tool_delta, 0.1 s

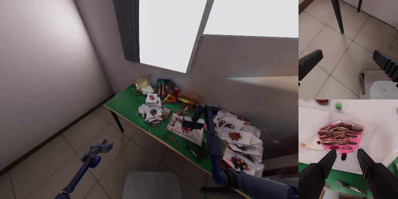R 333 709 355, 0 100 -1, 97 -1 -24, 35. L -430 884 297, 1 83 56, 100 0 -1, 82. Base. Camera 746, -2 69 72, 100 2 0

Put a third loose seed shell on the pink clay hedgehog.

R499483473500500505501 L500500500500500500500 B500500500
